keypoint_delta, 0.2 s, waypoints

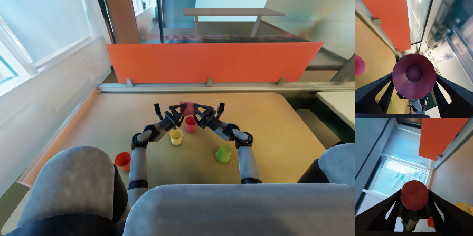R 83 429 474, -75 -21 63, 0 95 32, 60. L 32 430 471, 74 -22 64, 0 -95 -32, 74. Base. Camera 683, 0 72 70, 100 0 0

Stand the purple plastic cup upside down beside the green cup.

R498499500499506501499495497 L500500500500485495500515505 B500500500
